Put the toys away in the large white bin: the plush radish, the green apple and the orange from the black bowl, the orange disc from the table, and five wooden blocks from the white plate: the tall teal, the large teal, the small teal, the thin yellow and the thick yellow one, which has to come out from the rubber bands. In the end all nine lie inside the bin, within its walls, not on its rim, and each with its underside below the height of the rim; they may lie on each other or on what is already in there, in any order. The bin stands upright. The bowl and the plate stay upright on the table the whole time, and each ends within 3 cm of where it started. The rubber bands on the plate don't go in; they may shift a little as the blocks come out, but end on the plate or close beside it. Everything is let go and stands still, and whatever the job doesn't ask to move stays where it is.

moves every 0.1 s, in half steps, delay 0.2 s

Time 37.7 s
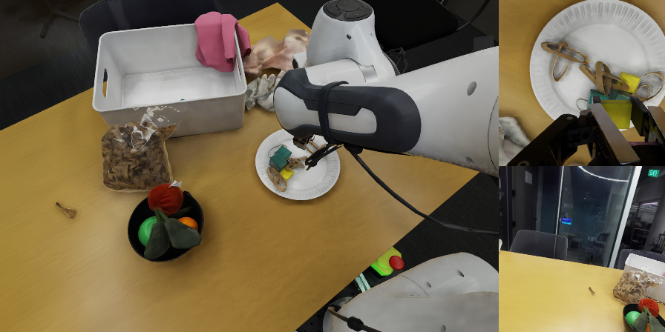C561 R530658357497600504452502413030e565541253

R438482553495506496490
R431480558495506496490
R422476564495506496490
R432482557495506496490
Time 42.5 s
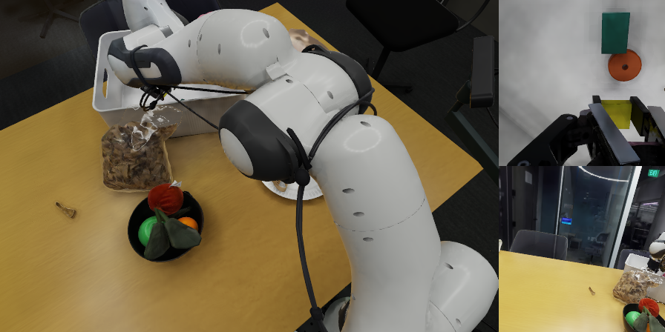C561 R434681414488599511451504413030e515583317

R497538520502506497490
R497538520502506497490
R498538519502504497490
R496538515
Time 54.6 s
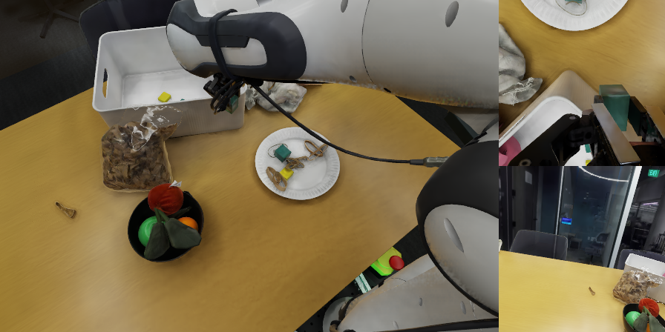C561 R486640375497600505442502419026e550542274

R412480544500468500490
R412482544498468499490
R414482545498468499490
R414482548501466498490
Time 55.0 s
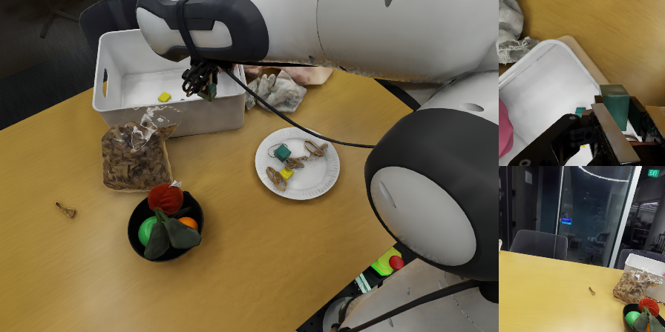C561 R473638382495600506452503412026e544545282

R417482548501466498490
R418494546501468498490
R421504546502468497490
R424512545504470498490
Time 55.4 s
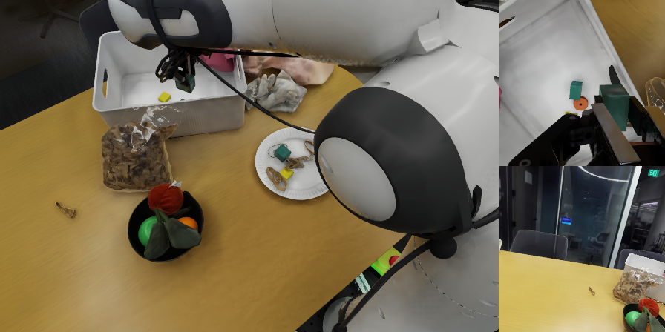C561 R460639389494600506464503407026e536550291

R430528543505472496490
R437540540505474496490
R442546537505474496490
R441550538506474499490
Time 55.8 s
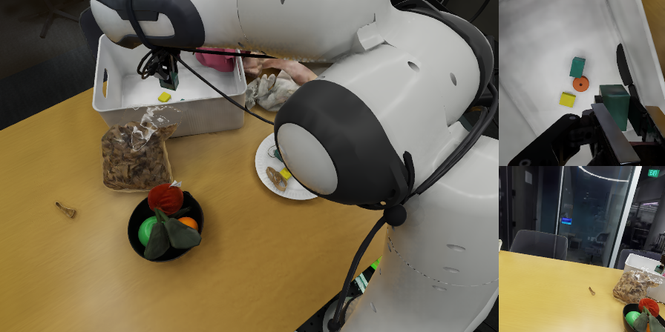C561 R449644395493600506475504403026e529557300

R441550538506474499490
R441550538506476499490
R445552536507478500490
R446556535507478500490
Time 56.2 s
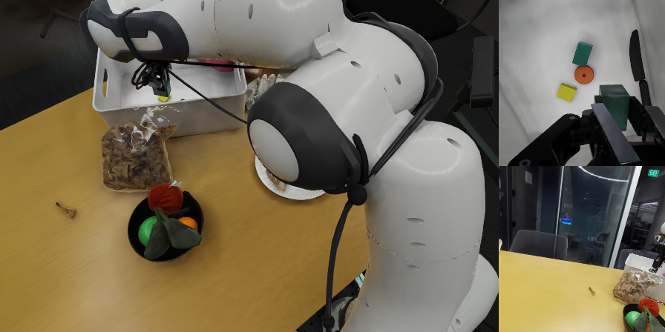C561 R441656399493600506483505402026e523565306

R450556533508480499490
R464530525506482499490
R470524520506486499490
R477516518506488499490
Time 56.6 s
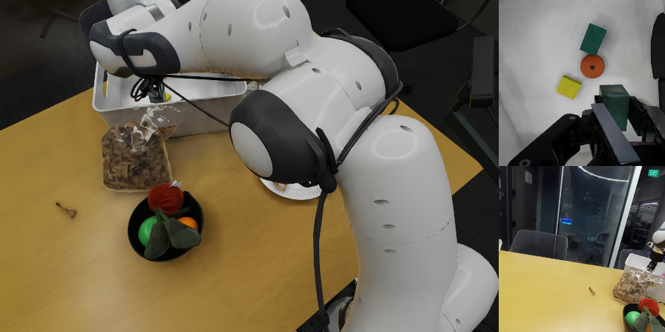C561 R435668403493600506489506401026e518574312

R482514514506490499490
R482512511506490499490
R483508510506490499490
R486500509506490499490
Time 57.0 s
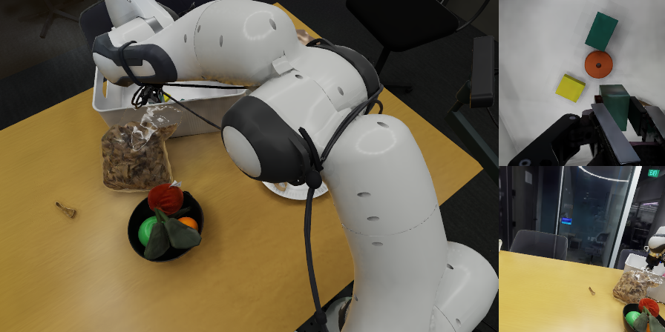C561 R433675404492600506490506401026e516579315

R487496508506490499490
R490492507506490499490
R491492506506490499490
R491492506506492499490
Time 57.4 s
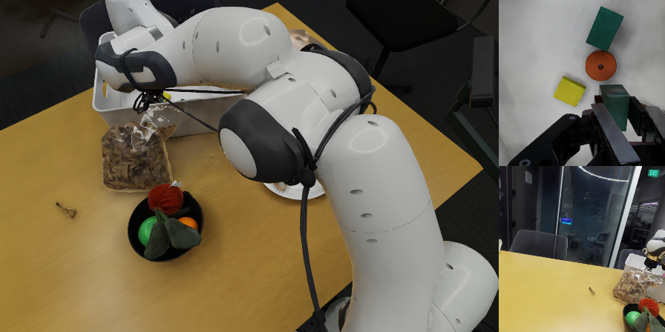C561 R432680405492600506491506401026e515581316

R491494506506492499490
R492492504506492499490
R494492505506492499490
R494492505504492498490
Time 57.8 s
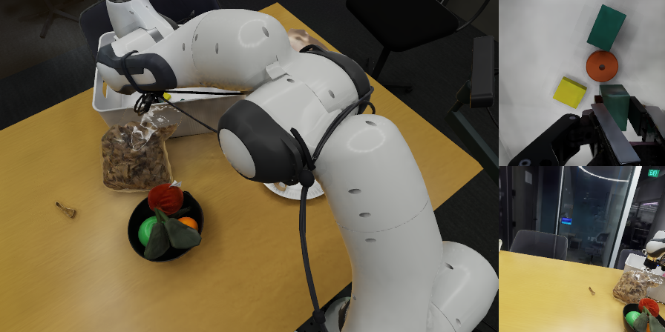C561 R431681405492599507491506401026e514582316

R495492504504492498490
R495492504504492498490
R495492504504492498490
R495492504504492498490
R495492504503494500490
R496492502
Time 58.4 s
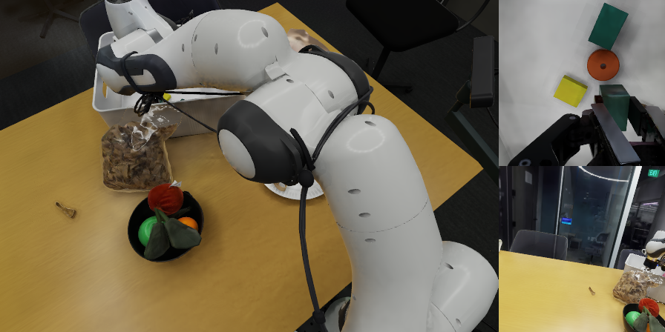C561 R431681405493599507492507401026e514582316

R498492503
R500494503
R502494501
R503496500
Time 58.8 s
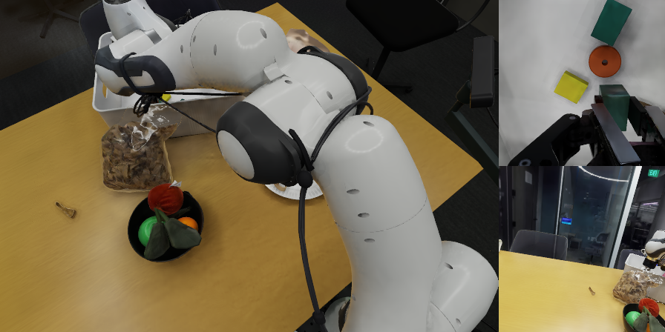C561 R430681405492599508495508400026e514582316

R503498500
R503498500
R503498500
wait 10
R501498498500500500520
R501498498500500500520
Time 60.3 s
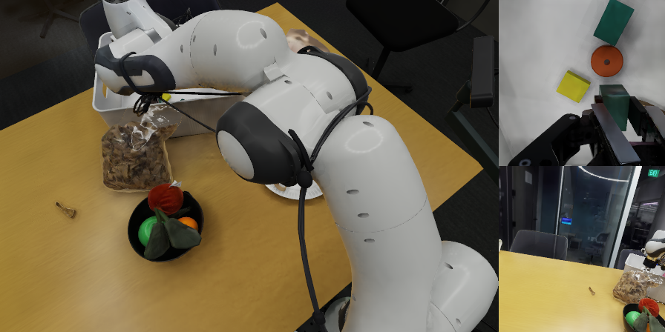C561 R430680406492599509495508400026e514582316

R504468495500500500520
R508440493500500500512
R521400486
R534372478498502499500
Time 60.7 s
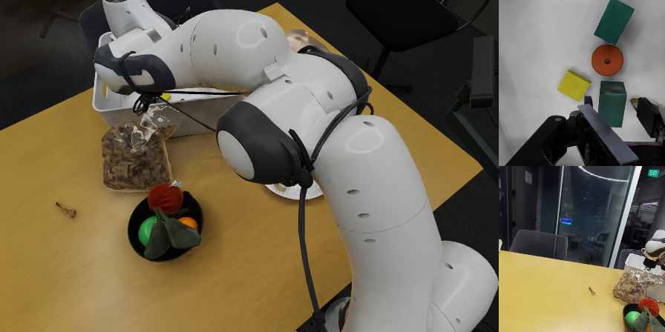C561 R430679406492599509494509401046e514581315

R561374466496508499500
R582392454494512498500
R599418444491516498500
R604436438490520500500
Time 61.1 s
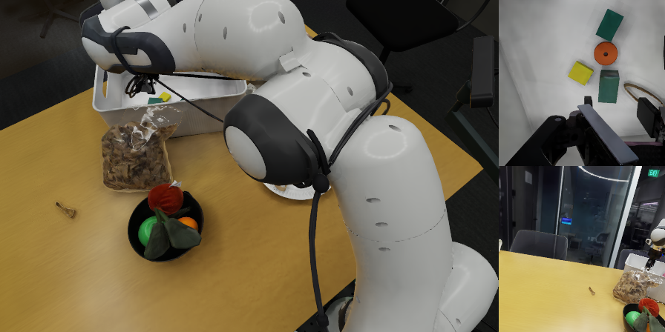C561 R433661406493599511494510401046e518574311

R605444434489524502500
R602448431489524502500
R599456432490524500500
R596464432492524501500
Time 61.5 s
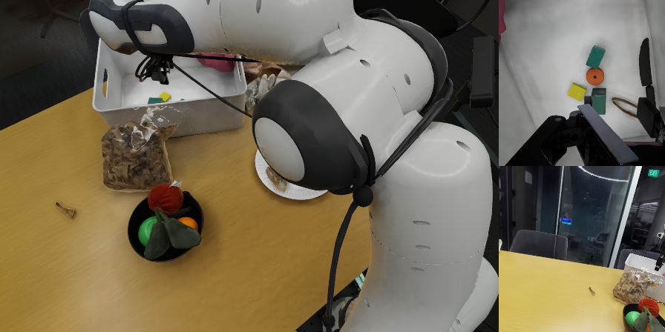C561 R447648401494599509487508401046e526562304

R593470432492524501500
R570484443493520502500
R572496444493520502500
R575508444493522502500
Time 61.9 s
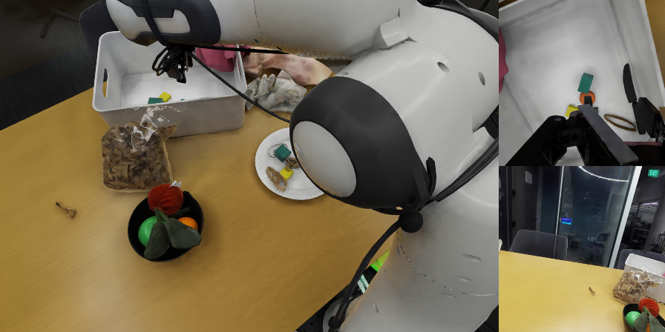C561 R460641395496600507478506403046e534553296

R580516443493524502500
R588518443493524502500
R589518442495524504500
R588518443498524503500
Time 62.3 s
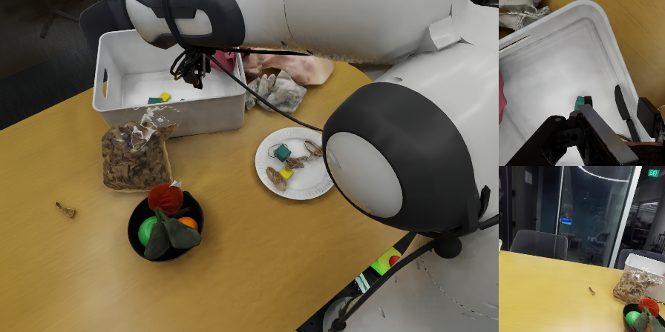C561 R472641389498600505471504404046e540548289

R586518442498524503500
R586520442499524504500
R584520441499524504500
R581534446499524504500
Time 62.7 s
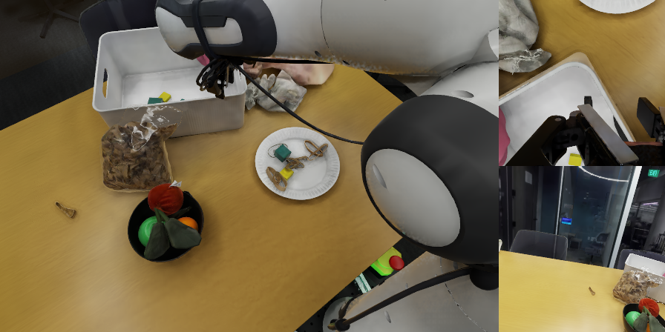C561 R485643383499600503462502407046e546545282

R575546446499524504500
R569554452499522504500
R562566454499520504500
R558570459499520504500
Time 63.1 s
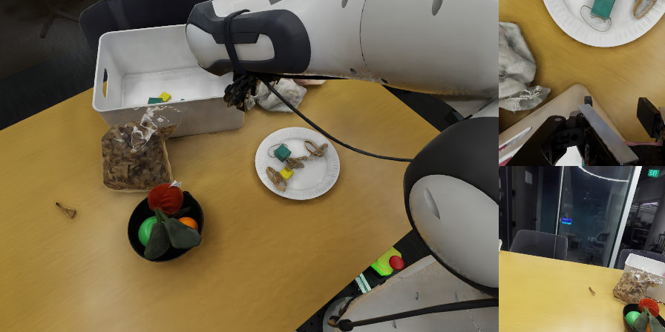C561 R498648377500600501454501411046e551543276

R556572459500520503500
R554572461500520503500
R554570461500518503500
R552564464500518503500
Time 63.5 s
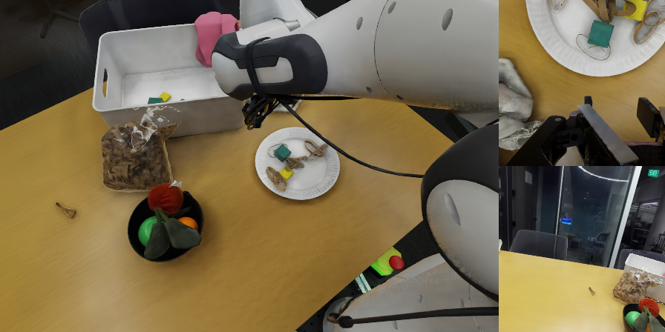C561 R507658372500600500448500415046e553542274

R540546470502516501500
R534538475502514501500
R526530479503510502500
R524528481503510502500
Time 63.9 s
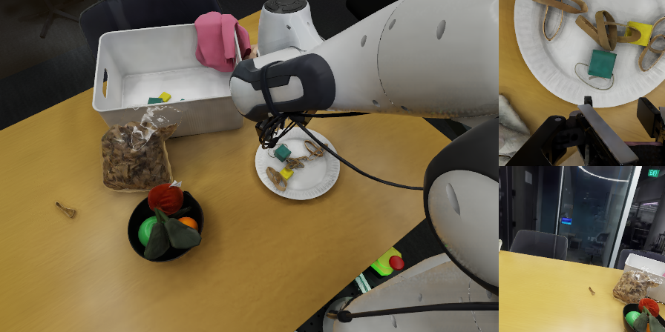C561 R515668368501600499443499418046e554542274

R523524482503508502500
R521520486503508502500
R517518488503508502500
R516516489502506501500
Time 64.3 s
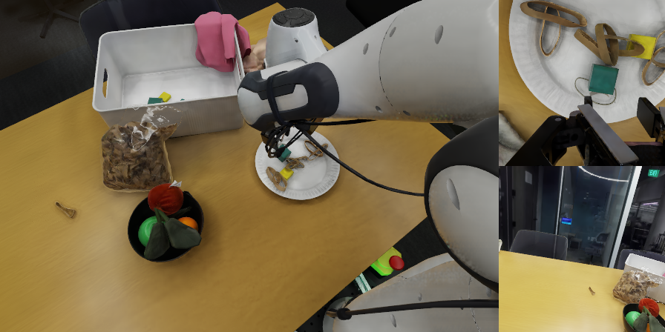C561 R518672366500600499441499419046e554542274

R516516489502506501500
R516516489502506501500
R513514492504506501500
R510510493504504501500
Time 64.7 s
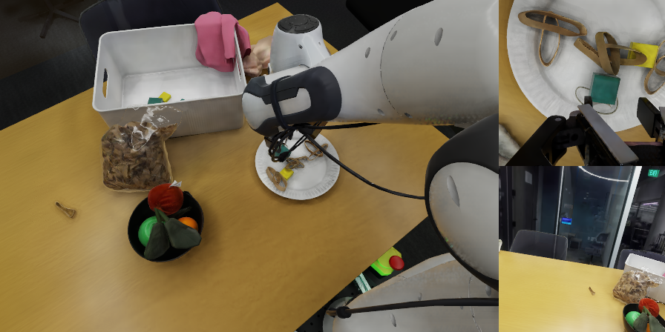C561 R520674365500600498440499420046e554542274

R506508495
R506504495
R505502496
R505502496
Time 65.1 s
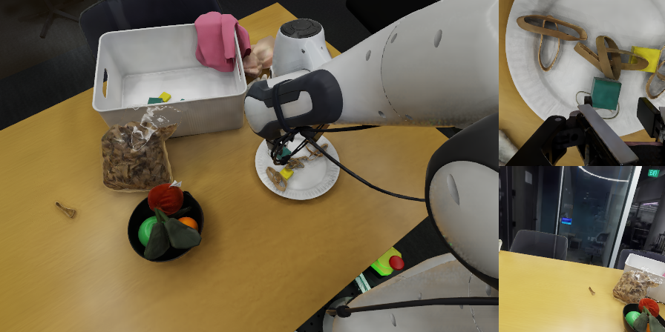C561 R521675364500600499440499420046e554542274

R504502495
R504500495
R501498496
R498496496
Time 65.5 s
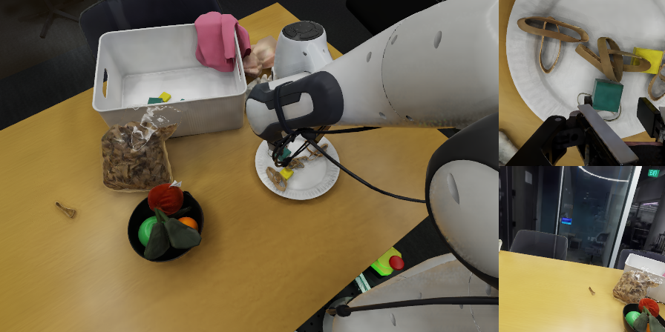C561 R521676364500600500439500420046e555542274

R497496498
hold
hold
hold
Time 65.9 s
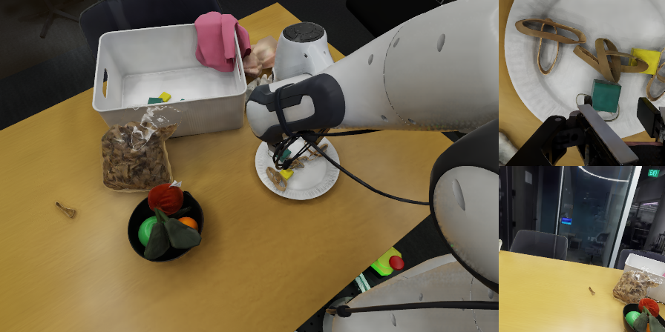C561 R521676364500600500439500421046e555542273

hold
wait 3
R498520506497512500500
R497540510497524500500
R497562510497522500500
